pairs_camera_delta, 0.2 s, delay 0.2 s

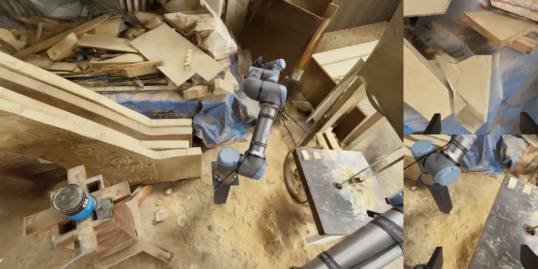R 580 239 680, -25 5 97, 90 -37 25, 87. L 367 -495 1698, -65 3 76, 53 -70 48, 87. Camera 1698, 0 -58 -82

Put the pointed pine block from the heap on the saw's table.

R: position x=+0 y=+0 z=+0 grip=+1 | L: position x=-51 y=+33 z=+112 rotation rx=+0.6 ry=-2.6 rz=-3.3 grip=+1
